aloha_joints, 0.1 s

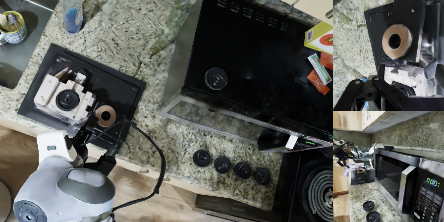R joints 23 8 3 -126 -65 144 22, 595 210 133, 59 -29 -75, -61 44 -66, 74. Camera 452 208 1006, 21 -25 -95, -5 -97 24
[0.403, 0.140, 0.061, -2.195, -1.129, 2.509, 0.384, 0.85]

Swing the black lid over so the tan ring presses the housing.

[0.447, 0.102, 0.052, -2.349, -1.535, 2.415, 0.620, 0.85]
